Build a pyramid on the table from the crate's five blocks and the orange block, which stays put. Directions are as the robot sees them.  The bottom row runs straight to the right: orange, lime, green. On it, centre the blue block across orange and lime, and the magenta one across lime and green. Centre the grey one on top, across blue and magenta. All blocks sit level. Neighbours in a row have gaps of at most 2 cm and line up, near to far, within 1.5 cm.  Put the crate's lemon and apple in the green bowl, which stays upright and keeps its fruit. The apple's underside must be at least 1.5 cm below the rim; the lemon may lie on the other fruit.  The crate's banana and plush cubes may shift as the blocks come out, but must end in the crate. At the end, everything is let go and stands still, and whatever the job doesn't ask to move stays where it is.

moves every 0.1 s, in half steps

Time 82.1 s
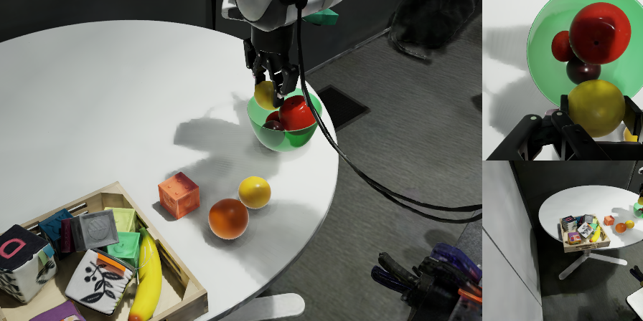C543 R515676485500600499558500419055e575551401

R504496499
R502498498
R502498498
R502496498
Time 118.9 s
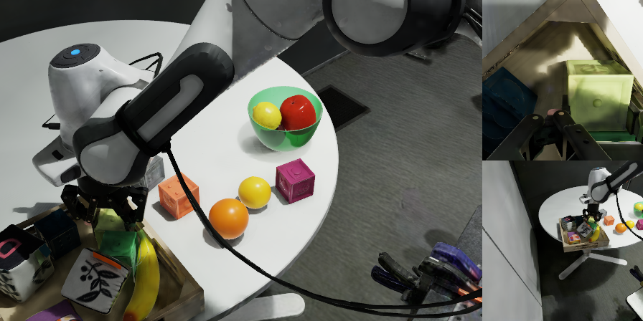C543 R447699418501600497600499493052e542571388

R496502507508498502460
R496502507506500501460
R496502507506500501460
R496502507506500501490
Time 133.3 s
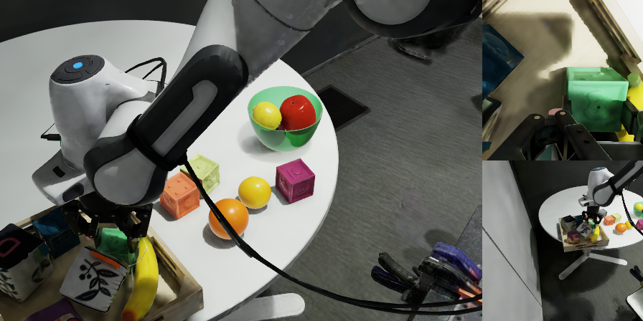C543 R449695408500600500600500495051e543561383

R505406515
R511382525498504498490
R518368531497504495490
R538380558493512496490
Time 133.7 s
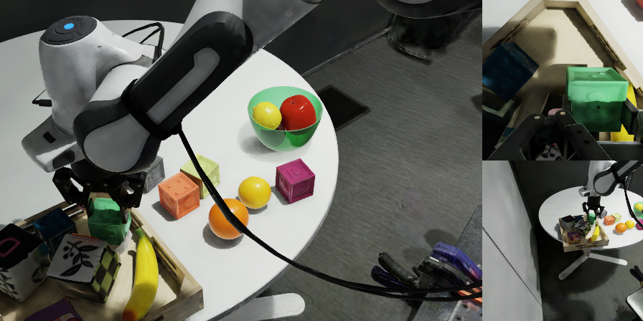C543 R448683413498600503600502493051e546556381

R558396581491518496490
R581430603491526496490
R599456613490530498490
R610482613490534498490
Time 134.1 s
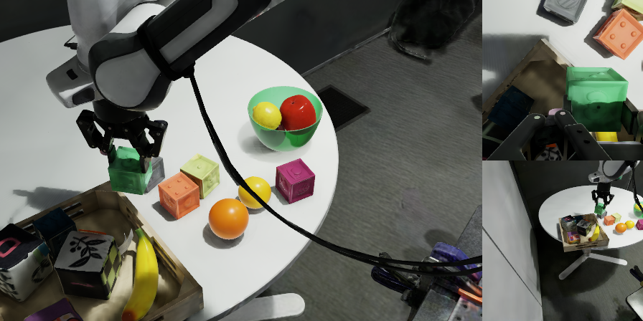C543 R458669432499600504598502478050e554549383

R615496608490538498490
R612506601490540498490
R609512599492542500490
R605522596492542500490
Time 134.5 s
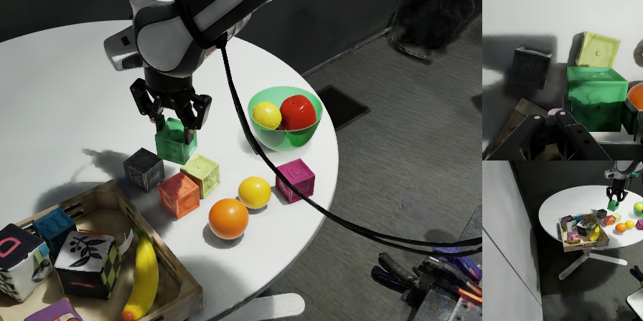C543 R475671451501600503591500459050e560549388

R601532597493540503490
R587544587493534503490
R573556578495530505490
R543560553495520505490
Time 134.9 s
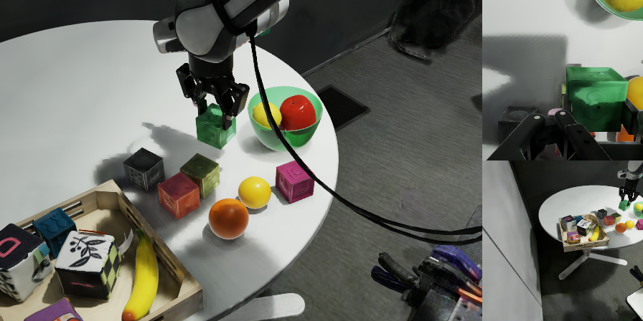C543 R491676466503600502583499444050e563550393

R520558531495514505490
R497542512495508505490
R485524505495504505490
R483510502495502505490
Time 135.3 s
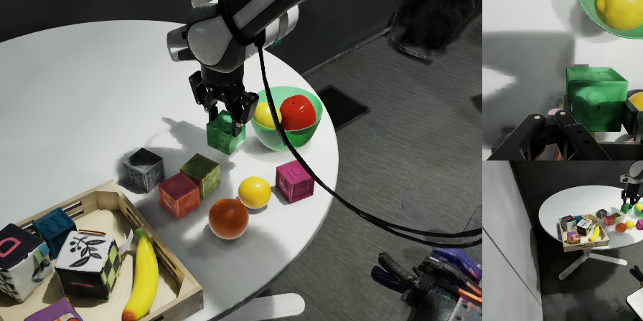C543 R494682469503600502581499442050e564553396

R483504502495502505490
R485504501495502505490
R486504499495502505490
R488506497495502505490
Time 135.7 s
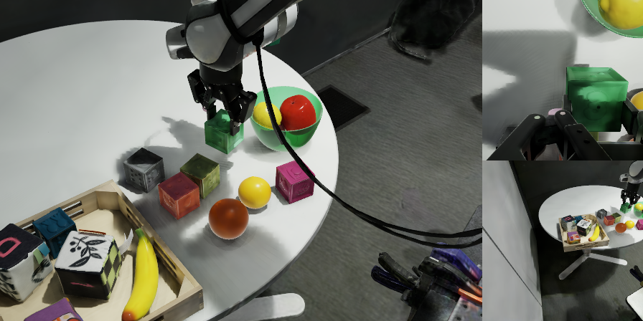C543 R493682469501600501580500441050e563554396

R492506498
R496504499
hold
hold
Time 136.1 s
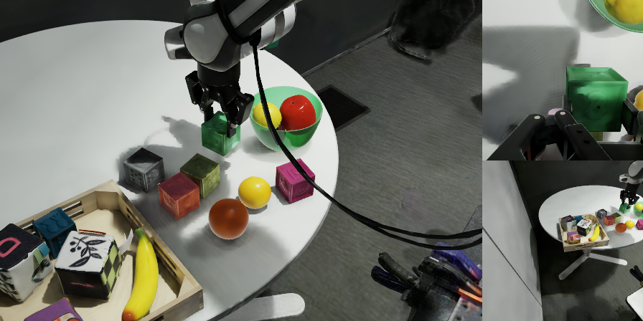C543 R492683469500600500580500440050e563555397

R504498499
R502496498
R503498497
R501498496
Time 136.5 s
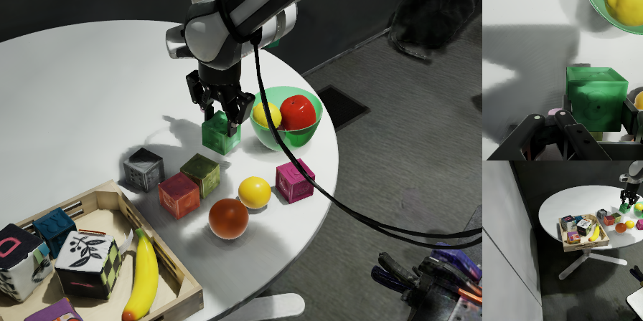C543 R492683469499600500580500441050e564555397

R501498496
R503498497
R503498497
R503498497
R495516503
R488532509
R486556507
R484576507
R487578505
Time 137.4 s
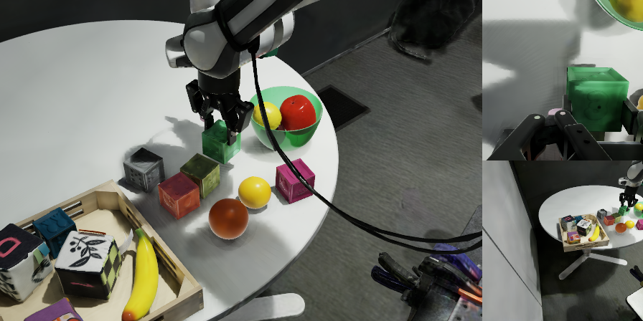C543 R492689468500600497580498440050e562559399

R486572509
R489554512506500499490
R491538514508498500490
R495524511508498500490
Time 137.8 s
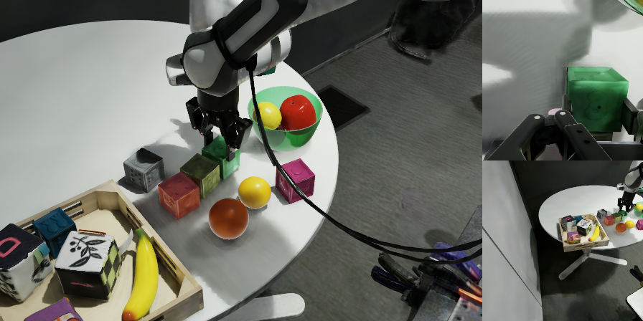C543 R491696466500600495580497440050e561563401

R500514510510498500490
R502510511510498500490
R502508511510498500490
R502508509509498498490
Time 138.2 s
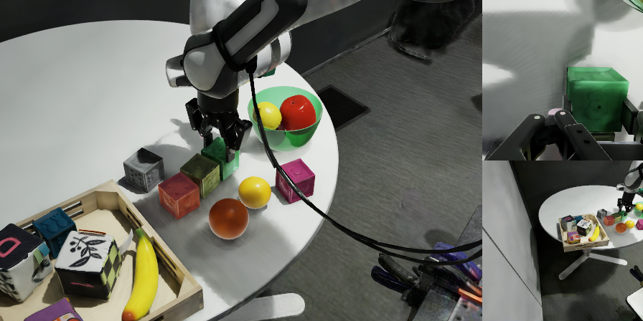C543 R491697467500600496580498440050e561564401

R502508509509498498490
R502508509509498498516
R503508507508500500516
R501506504506500499516
